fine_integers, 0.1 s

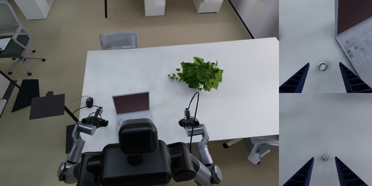R 352 -408 91, 64 -1 -77, -2 -100 0, 50. L 408 251 127, 55 -26 -79, -42 -91 0, 72. Camera -122 -30 1334, 53 -2 -85, -9 -100 -3
35215,-40765,9113,29499,-289,10590,5049,40776,25141,12659,27825,-6180,9489,7199

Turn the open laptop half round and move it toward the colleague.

36433,-39674,13069,29280,-1347,10655,7260,43181,23460,18368,27367,-8045,9260,7232
